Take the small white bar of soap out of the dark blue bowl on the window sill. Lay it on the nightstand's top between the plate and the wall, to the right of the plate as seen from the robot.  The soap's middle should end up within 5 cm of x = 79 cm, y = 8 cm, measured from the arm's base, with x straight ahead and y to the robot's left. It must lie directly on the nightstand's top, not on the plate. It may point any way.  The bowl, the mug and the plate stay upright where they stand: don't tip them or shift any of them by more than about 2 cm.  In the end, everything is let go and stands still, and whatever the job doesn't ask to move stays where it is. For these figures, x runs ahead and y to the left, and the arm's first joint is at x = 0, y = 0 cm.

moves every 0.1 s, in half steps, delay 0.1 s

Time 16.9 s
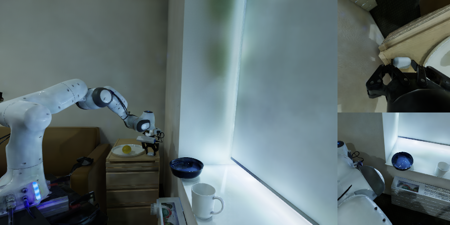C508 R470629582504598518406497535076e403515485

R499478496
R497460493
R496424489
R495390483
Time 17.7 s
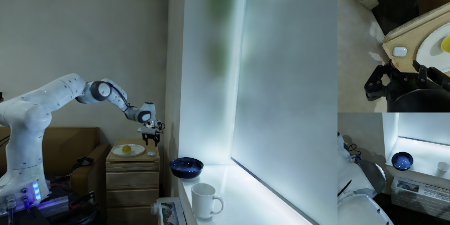C508 R471608584504598519406497534076e402504482

R486478463
R487494466
R487500470
R488496474
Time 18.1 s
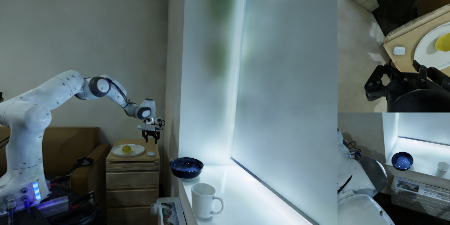C508 R470607583503598518406496534076e401501481

R490494476
R491492478
R491494478
R491500480
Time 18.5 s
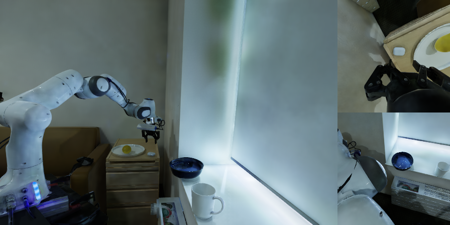C508 R470605582504598518406497534076e400499481

R493510483
R496514487
R501514494
R502508500
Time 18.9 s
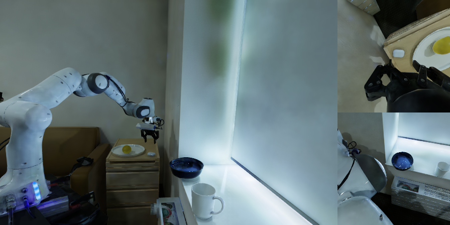C508 R469606579503599516406498534076e399497481

R503502507
R503500509
R501498508
R501498508
